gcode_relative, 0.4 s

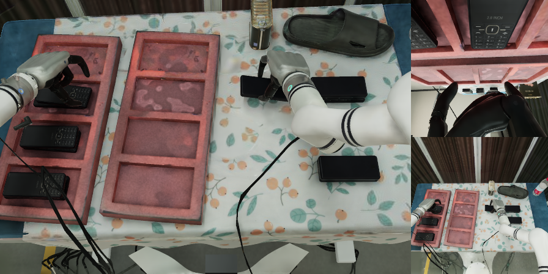R 528 -89 54, 0 71 -71, 100 0 0, 54, tips -36 88 123, -51 132 138, -41 82 79, -53 83 61, -69 81 50. L 497 315 101, -7 -73 -68, 99 -11 2, 67, tips 36 84 124, 57 139 138, 53 77 89, 60 78 64, 75 77 52. Camera 1 -3 890, 43 5 -90, 2 -100 -4

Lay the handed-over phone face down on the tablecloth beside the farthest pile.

T1 G91 G1 X8.5 Y-1.6 Z-33.1 A-11.1 B-0.3 C-0.1 S37.8
T2 G91 G1 X20.6 Y64.8 Z-33.8 A17.6 B-0.9 C-1.2 S74.5
